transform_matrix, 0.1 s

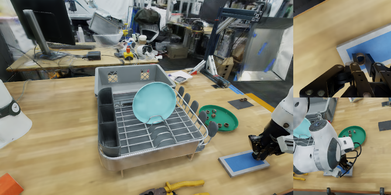R 321 60 34, 0 0 -100, 37 93 0, 18. Camera 125 539 480, 79 -20 -58, -21 -98 5
matrix: -0.929 0.370 0.000 0.321 0.370 0.929 -0.001 0.060 0.000 -0.001 -1.000 0.034; gripper: 0.018

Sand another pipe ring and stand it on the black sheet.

matrix: -0.928 0.373 -0.002 0.322 0.373 0.928 -0.001 0.059 0.002 -0.002 -1.000 0.032; gripper: 0.000
